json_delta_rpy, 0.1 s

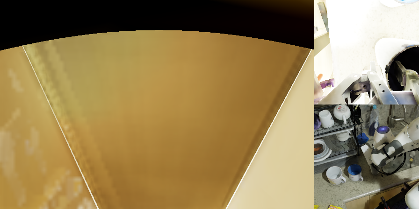R 384 -3 296, 7 -2 -100, 97 -25 8, 35. Camera 531 805 1510, -12 -76 -64, -99 15 0

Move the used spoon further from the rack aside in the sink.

{"arm": {"position": {"x": -0.5, "y": 0.4, "z": 9.7}}}
